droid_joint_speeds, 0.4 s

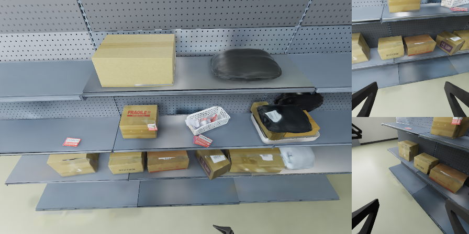R joints -25 24 8 -104 -54 30 57, 585 -126 44, 58 76 -28, 80 -61 1, 99. L joints 22 -21 9 117 30 -5 -75, 596 283 67, 90 -17 -41, -19 -98 -1, 99. Torso joints 40. Base. Camera 454 4 925, 68 -2 -73, -4 -100 -2

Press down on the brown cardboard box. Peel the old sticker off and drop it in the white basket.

[-0.82, -0.15, 0.50, 0.06, -0.48, -0.25, 0.79, 0.01, 0.50, -0.28, -0.09, 0.09, 0.37, 0.31, -0.27, 0.01, 0.000, 0.000, 0.000, -0.005]
